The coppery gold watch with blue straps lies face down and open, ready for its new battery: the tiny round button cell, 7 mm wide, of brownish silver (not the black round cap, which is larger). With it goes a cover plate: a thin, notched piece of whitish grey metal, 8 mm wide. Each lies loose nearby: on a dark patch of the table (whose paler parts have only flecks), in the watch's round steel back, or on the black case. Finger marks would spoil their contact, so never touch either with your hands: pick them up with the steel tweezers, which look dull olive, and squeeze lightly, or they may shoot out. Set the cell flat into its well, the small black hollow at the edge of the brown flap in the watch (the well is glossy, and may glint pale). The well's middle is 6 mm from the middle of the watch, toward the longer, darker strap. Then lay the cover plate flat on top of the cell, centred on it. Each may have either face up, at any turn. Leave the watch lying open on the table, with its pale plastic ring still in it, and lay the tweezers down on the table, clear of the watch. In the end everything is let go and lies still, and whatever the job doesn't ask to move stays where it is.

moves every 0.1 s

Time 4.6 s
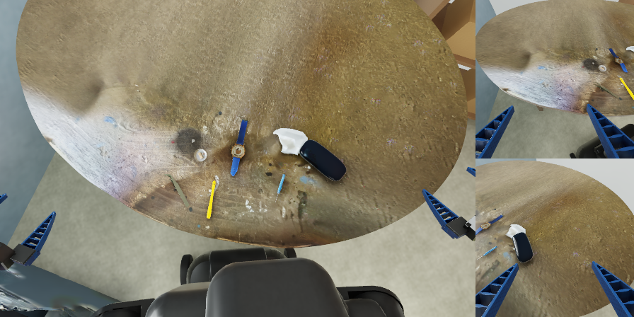C578 R607635267466559573591500542101e620631165 L403635255527558577595499467101e398632155

L501500501500501501500e499499501
L505500505499504503500e496495505
L510501511499508506500e491490511
L515502516499512510500e488485516
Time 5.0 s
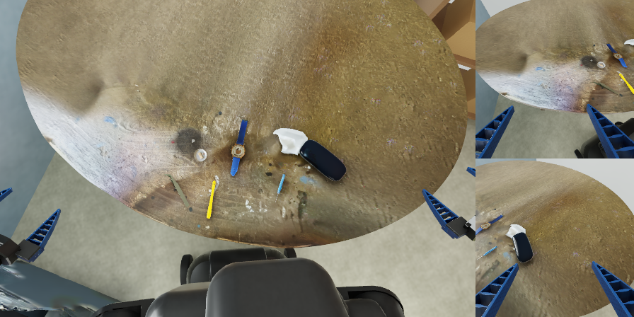C578 R607635267466559573591500542101e620631165 L405635257529560574592503462101e396630157

L520503519498515513500e486480522
L525504522497519515500e484475528
L530506524497522516500e485472534
L534509524497524518500e487470538
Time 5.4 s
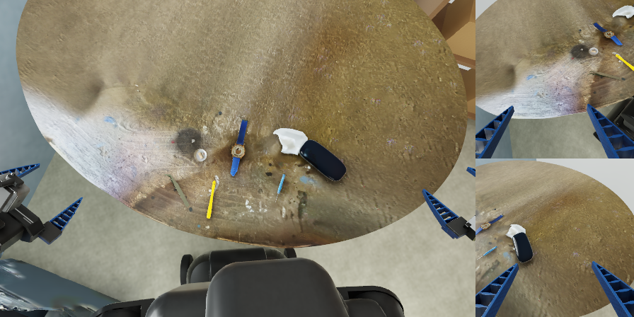C578 R607635267466559573591500542101e620631165 L417637268534571562573522435101e390619170

L537513523497527519500e490467542
L540516521497529520500e495465546
L541520518496530521500e500465549
L542523514496531521500e505465552
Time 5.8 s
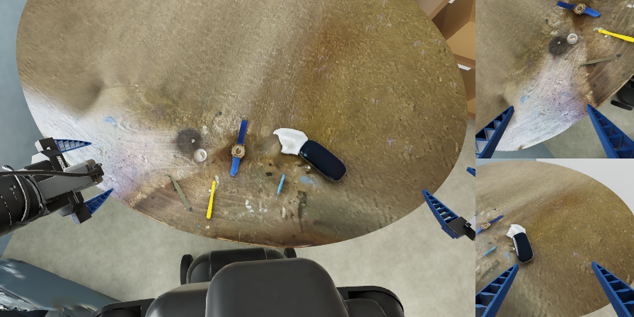C578 R607635267466559573591500542101e620631165 L434644276534584543530534411101e388604190

L542525511496532520500e511466552
L541529506496532520500e517467553
L538531502495532520500e523470552
L534531499495532520500e528472550
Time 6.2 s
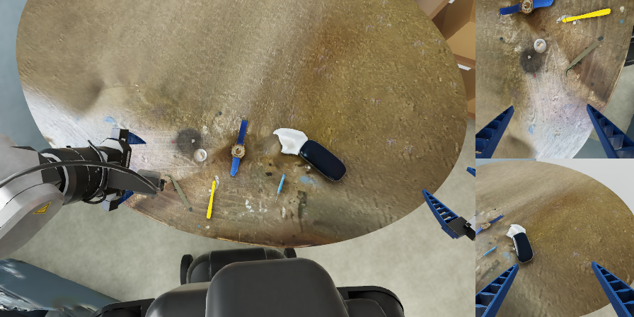C578 R607635267466559573591500542101e620631165 L450656278523594523475529408101e395592211

L530531497495531518500e531476546
L526531493494529516500e533480542
L521530492494527515500e535484537
L517527492495525514500e534487532
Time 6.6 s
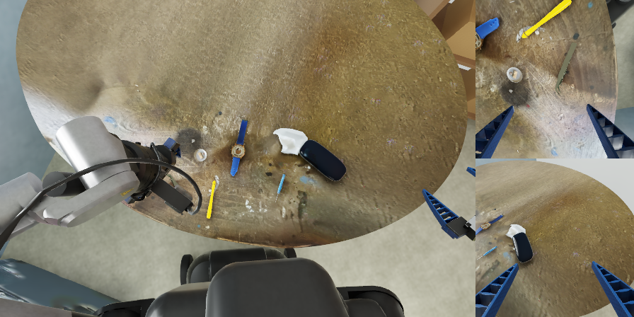C578 R607635267466559573591500542101e620631165 L460668276507599508434511426101e408584228

L513524491496521512500e532490527
L510521492496518510500e528493522
L507517493496515509500e524496517
L504512495497511506500e518497512
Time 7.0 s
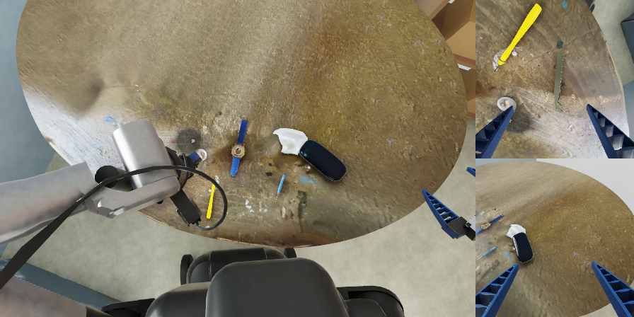C578 R607635267466559573591500542101e620631165 L465676273495600502417497444101e419581237

L501508497498506503500e510499506
L500503499e504499502
hold
hold
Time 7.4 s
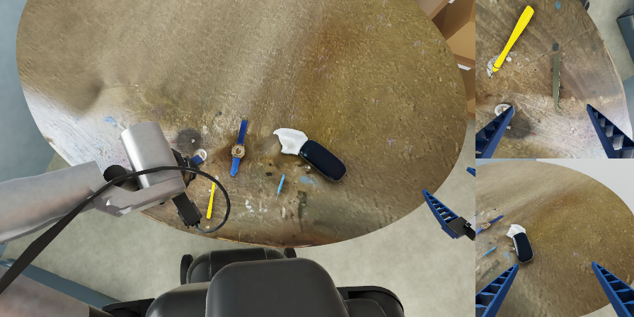C578 R607635267466559573591500542101e620631165 L465678272493600501415495447101e421581238

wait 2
R500500500500500500494 L499504499501500500494
R500500500500500500494 L497508498501500499494
R500500500500500500488 L495510497501500499488
R500500500500500500488e495486491 L494511497501500499488
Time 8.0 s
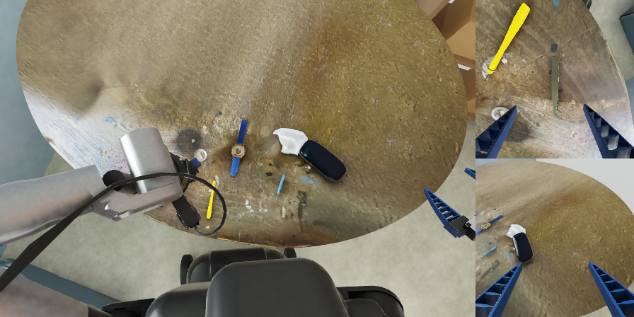C578 R607635267466559573591500542092e620631165 L464680272494600503415497447092e420581237

R500500500500500500488e494484490 L495512497500500499488
R502502498499501500488 L496512498500500499488
R500499500500500500488 L497508498500500499488
R500499501500500500488 L497507498500499499488
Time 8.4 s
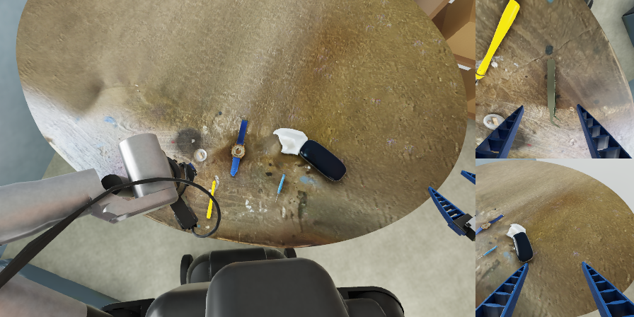C578 R607635267466559573591500542071e619627162 L463684271496600504415499448071e418582238

R500500501500500500488e496488493 L498508499501499499488
R500500500500500500488e495487492 L498506499500500500488
R501501499500500500488 L498504499500500500488
R500499500500500500488 L498505500500500499488
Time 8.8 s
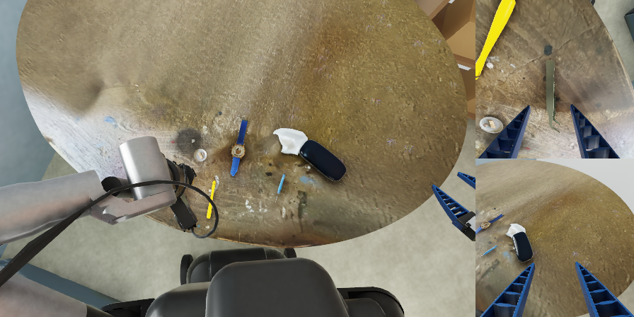C578 R607635267466559573591500542053e618625161 L462686271497600505415500448053e418583238

R500499501500500500488 L499504499500500499488
R500500501500500500488 L499502499500500500488
R500500500500500500488 L499501500500499500488
R500500500500500500488 L499500500500499500488
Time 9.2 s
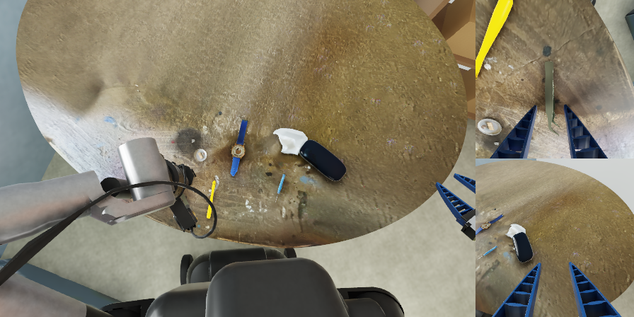C578 R607635267466559573591500542036e618624161 L462687271497600505415500448036e417583238

R500500500500500500488 L499500500500500500488
R500500500500500500488 L500500500500500500488
R500500500500500500493 L500500500500500500488
L500500500500500500488
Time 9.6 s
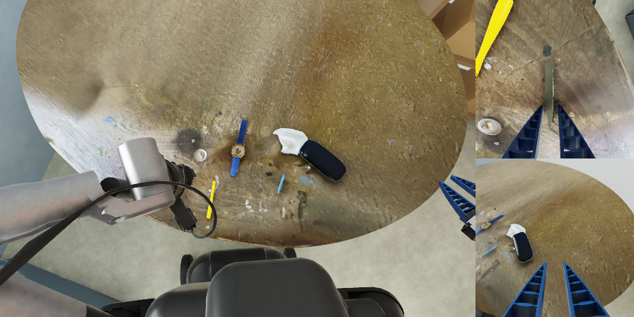C578 R607635267466559573591500542023e618624161 L462687271497600505415500448018e417583238

L500500500500500500489
L500500500500500500492
L500500500500500500494
L500500500500500500494
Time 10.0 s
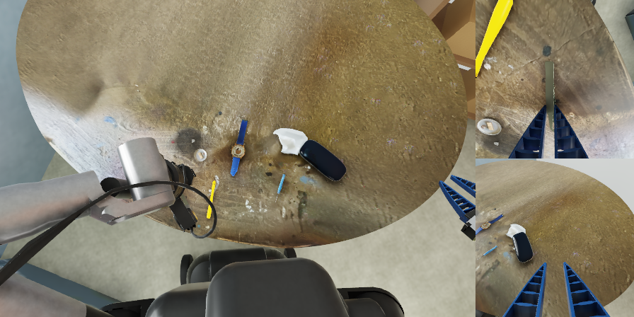C578 R607635267466559573591500542023e618624161 L462687271497600505415500448010e417583238

L500500500500500500495
L500500500500500500504
L500498500
L500495500
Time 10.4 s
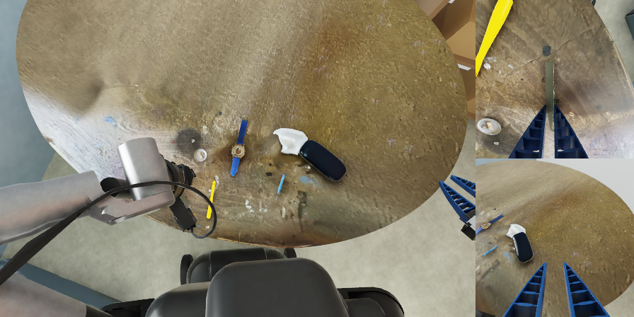C578 R607635268466559573591500542023e618624161 L462687270497600504415500448010e417583237

Re497494496 L500494500
Re497493496 L501494501
L501494501
L501494501
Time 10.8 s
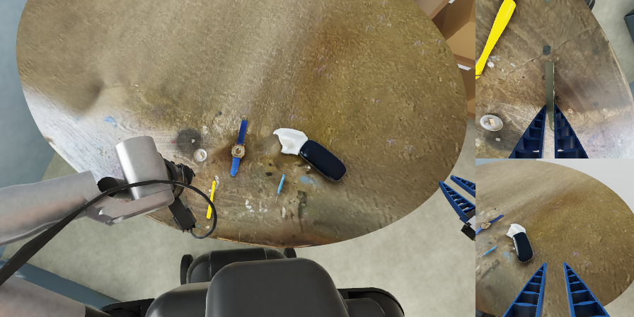C578 R607635267466559573591500542023e617622160 L462685270497600504415500448010e417583237

L500494501
L500495500
L501495500
L501495500
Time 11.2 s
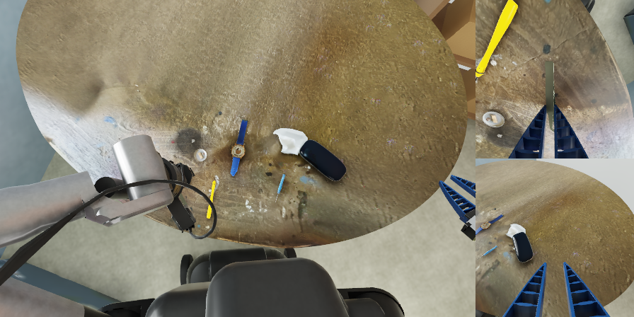C578 R607635267466559573591500542023e617622160 L462683270497600504415500447010e416583236

L501495501
Re497494497 L501495501
Re497494496 L501495501
L500495500
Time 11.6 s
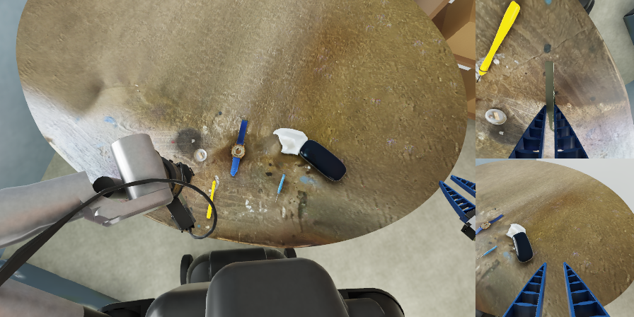C578 R607635267466559573591500542023e617621159 L462682270497600504415500447010e416582235

L500495500
L501496500
L501497500
L501498501
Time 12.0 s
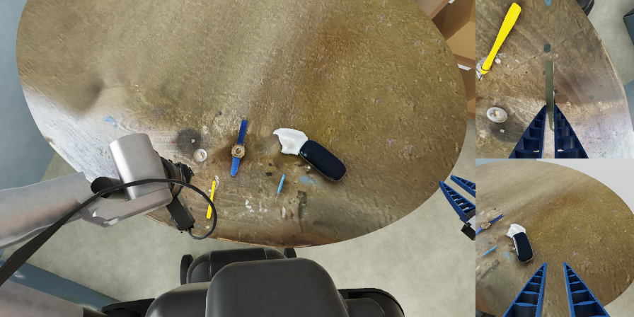C578 R607635268466559573591500542023e617621159 L462681270497600504415500447010e416582235

hold
hold
L504499503502499498500e500499500
L515499511506495494500e499500499
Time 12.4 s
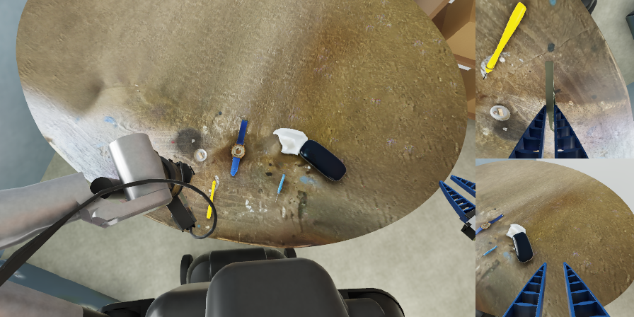C578 R607635267466559573591500542023e616621159 L464680272500600507416504446010e416582234

L527497521509490487500e496502498
L537493526511488481500e494503497
L542488527512487478500e493503496
L544483523510489477500e494503496
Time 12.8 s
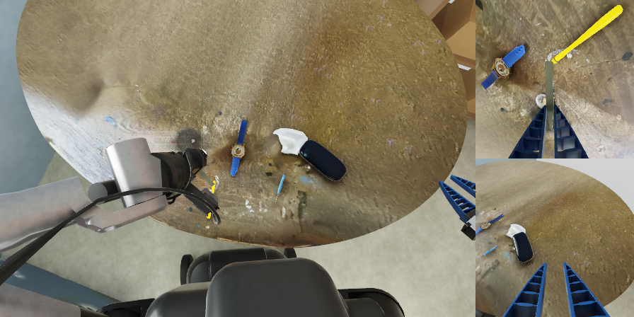C578 R607635268466559573591500542023e616621159 L480676283524594525433535435010e414582233

L541480517507491478500e494503497
L533482512505493482500e495502497
L520488506503496489500e497502498
L507496502501499496500e498501499
